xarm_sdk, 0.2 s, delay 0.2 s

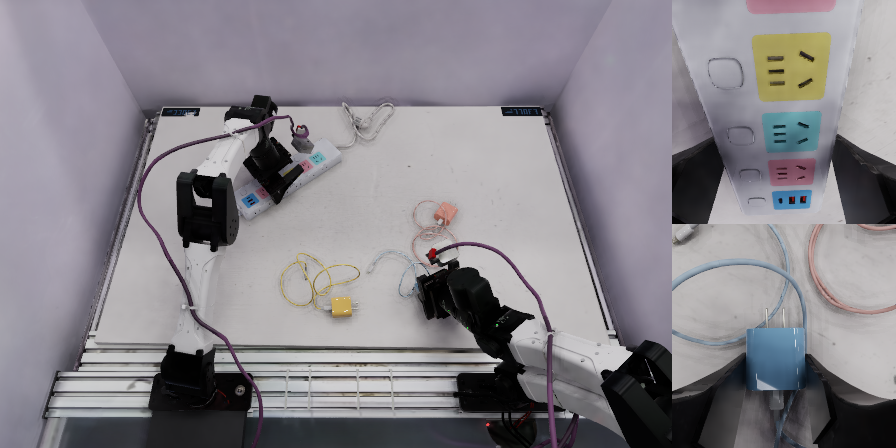R 212 -166 30, 72 38 -58, 46 -89 0, 43. L 497 211 20, 9 -19 -98, -79 -61 4, 83. Camera -179 11 962, 52 3 -86, 1 -100 -3
right.set_servo_cartesian([212.1, -166.5, 29.7, -179.5, -54.6, 27.1])
right.set_gripper_position(442)
left.set_servo_cartesian([497.1, 210.8, 20.1, 177.6, -11.8, -52.0])
left.set_gripper_position(850)

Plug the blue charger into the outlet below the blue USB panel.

right.set_servo_cartesian([199.4, -172.8, 75.9, -179.5, -54.6, 27.1])
right.set_gripper_position(0)
left.set_servo_cartesian([502.9, 211.0, 24.7, 178.8, -13.6, -52.2])
left.set_gripper_position(641)
